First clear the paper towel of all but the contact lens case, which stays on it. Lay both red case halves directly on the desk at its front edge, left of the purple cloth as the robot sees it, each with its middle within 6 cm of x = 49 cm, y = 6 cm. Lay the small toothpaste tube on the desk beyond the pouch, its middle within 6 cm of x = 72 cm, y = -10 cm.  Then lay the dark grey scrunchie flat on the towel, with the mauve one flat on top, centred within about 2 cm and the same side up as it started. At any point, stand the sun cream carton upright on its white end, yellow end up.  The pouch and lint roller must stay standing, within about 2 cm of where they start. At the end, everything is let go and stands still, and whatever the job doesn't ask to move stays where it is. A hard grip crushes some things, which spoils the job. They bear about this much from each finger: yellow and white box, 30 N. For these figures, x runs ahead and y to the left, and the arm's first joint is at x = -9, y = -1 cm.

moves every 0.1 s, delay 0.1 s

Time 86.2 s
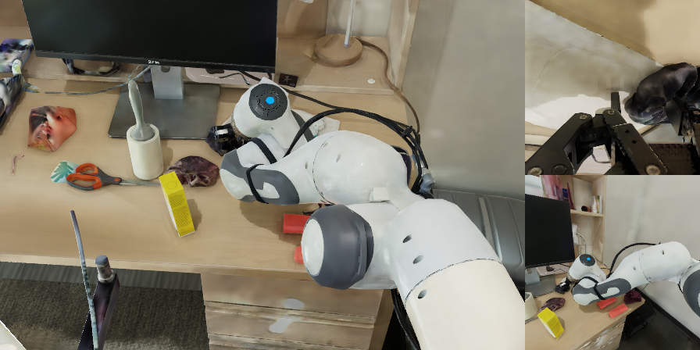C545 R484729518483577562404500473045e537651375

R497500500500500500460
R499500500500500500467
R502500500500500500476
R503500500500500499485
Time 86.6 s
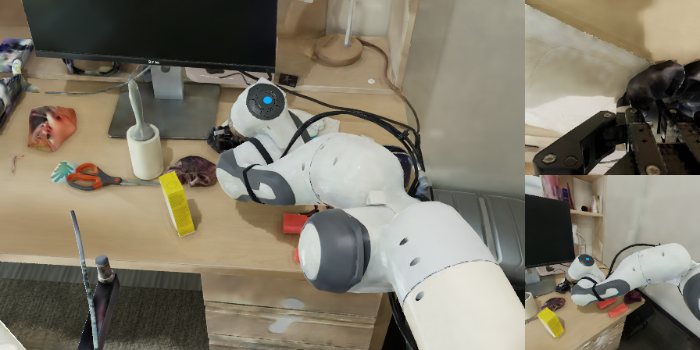C545 R483729517482577561404499473013e536652375

R502500500500500499490
R502500500500500499490
R501500500500500500490
hold
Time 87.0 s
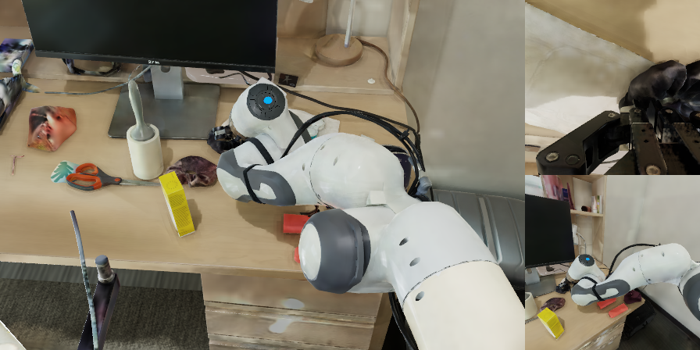C545 R483730518482577561404500473010e537652375

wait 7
R500496500
R501492500
R504489499500501500491
R508485499499503500491
R517486498498509500491
R524487496497514500491
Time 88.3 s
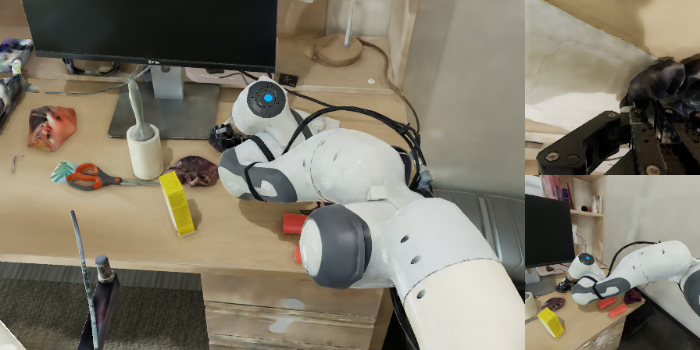C545 R485728518484577562403500474009e537649375

R529491494497520500491
R531493492497523500491
R530495491498525500491
R530496490499526500491
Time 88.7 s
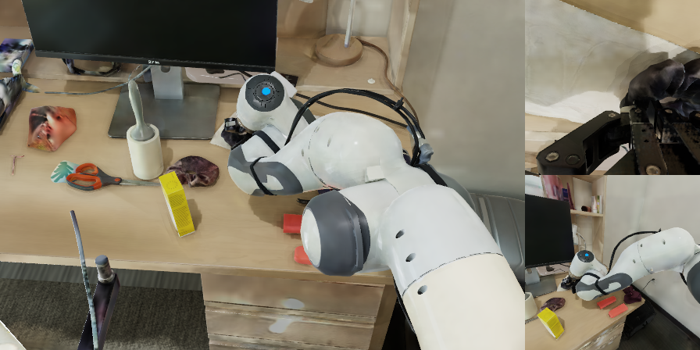C545 R493726518495578562400500492009e537641376

R531497490499527499491
R531497490500526499491
R529497490501523499491
R526498490501520499491
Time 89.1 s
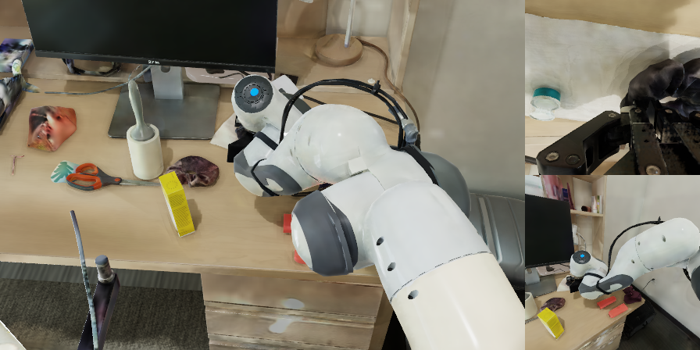C545 R502726517510578562401500516009e533636376

R522501491501515499491
R518503492500512500491
R512506492500508500491
R508507493499505500491
